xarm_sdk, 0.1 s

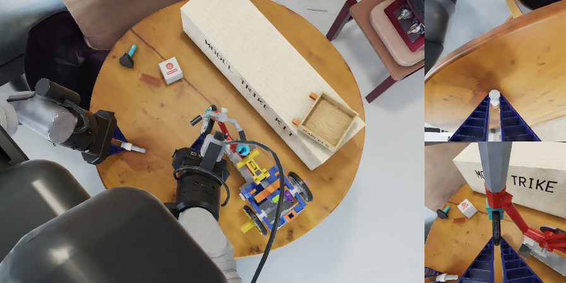R 292 126 123, 61 55 -57, 51 -82 -24, 12. L 143 260 15, 25 -29 -92, 84 53 6, 16. Camera 166 -33 1312, 11 12 -99, 74 -67 0
right.set_servo_cartesian([291.9, 125.9, 122.7, -156.9, -51.4, 13.3])
right.set_gripper_position(95)
left.set_servo_cartesian([143.4, 259.6, 15.3, 176.3, 22.4, 120.9])
left.set_gripper_position(128)

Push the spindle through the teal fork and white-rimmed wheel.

right.set_servo_cartesian([296.9, 128.6, 124.9, -156.2, -52.3, 12.5])
right.set_gripper_position(0)
left.set_servo_cartesian([143.5, 259.4, 15.3, 176.3, 22.4, 120.8])
left.set_gripper_position(0)
